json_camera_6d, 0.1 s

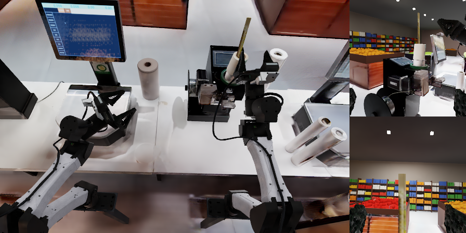R 253 -197 623, -1 -100 1, 100 -1 0, 74. L -168 -53 686, 81 -58 6, 54 71 -46, 94. Camera 1000, 3 -55 -83
{"right": {"position": [0.253, -0.197, 0.623], "rotation": [0.002, -0.006, -1.000, 1.000, -0.009, 0.002], "gripper": 0.074}, "left": {"position": [-0.168, -0.053, 0.686], "rotation": [-0.229, -0.402, -0.887, 0.539, 0.706, -0.459], "gripper": 0.094}}

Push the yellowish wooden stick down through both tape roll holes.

{"right": {"position": [0.252, -0.193, 0.638], "rotation": [0.004, -0.063, -0.998, 1.000, -0.009, 0.004], "gripper": 0.075}, "left": {"position": [-0.168, -0.053, 0.686], "rotation": [-0.229, -0.402, -0.887, 0.540, 0.706, -0.459], "gripper": 0.094}}
